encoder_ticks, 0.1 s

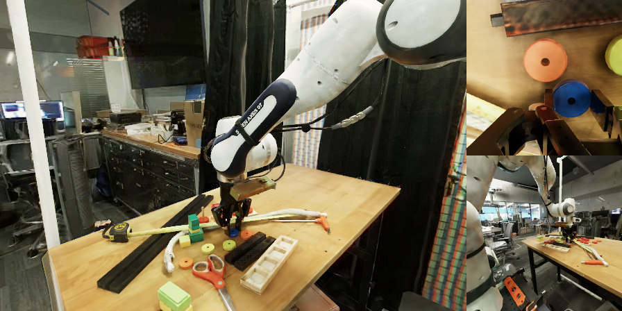R joints 5 25 -2 -112 2 137 7, 618 26 17, 0 0 -100, 10 100 0, 35. Camera 133 473 423, 70 -66 -25, -69 -72 -3
2100,2328,2020,771,2066,3607,2126,35

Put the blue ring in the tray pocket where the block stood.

2101,2309,2020,775,2064,3583,2127,0
